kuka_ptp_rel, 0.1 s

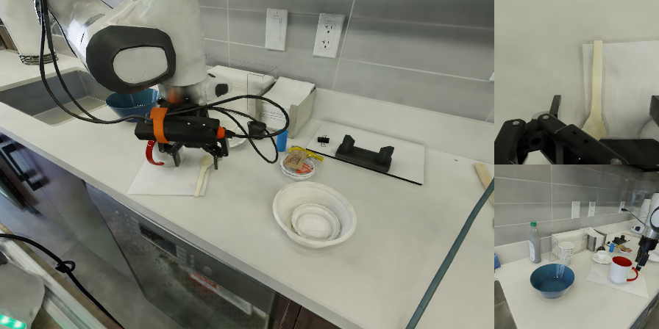R joints 9 -4 -26 -158 5 157 -47, 393 -106 51, 7 5 -100, -45 89 1, 87. Camera 70 -431 411, 67 40 -62, 51 -86 1

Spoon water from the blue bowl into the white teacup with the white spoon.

PTP_REL {A1 0.14, A2 0.62, A3 0.05, A4 0.02, A5 0.96, A6 0.50, A7 -0.72}
